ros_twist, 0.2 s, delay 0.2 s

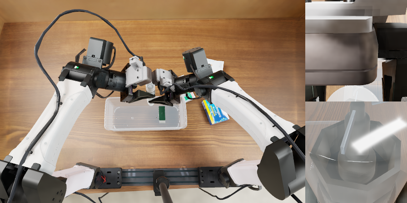R 285 29 187, -3 88 -48, 100 3 -1, 61. L 281 34 246, 2 -86 -50, -100 -3 2, 55. Camera 61 30 788, 30 -1 -95, -1 -100 0

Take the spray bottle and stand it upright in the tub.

right_twist: {linear: {x: 0.000, y: 0.000, z: 0.000}, angular: {x: 0.00, y: 0.00, z: 0.00}}
right_gripper: {position: 0.055}
left_twist: {linear: {x: 0.000, y: 0.000, z: 0.003}, angular: {x: 0.00, y: 0.00, z: 0.00}}
left_gripper: {position: 0.054}
